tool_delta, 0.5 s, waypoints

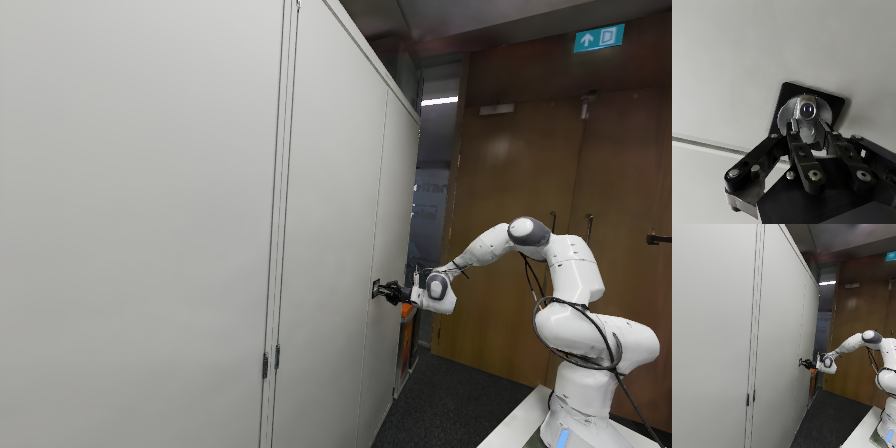R 249 413 1247, -87 2 50, 15 96 23, 28. Camera 686, 1 8 100, 100 -7 0

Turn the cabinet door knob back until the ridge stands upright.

R501498502500502388472
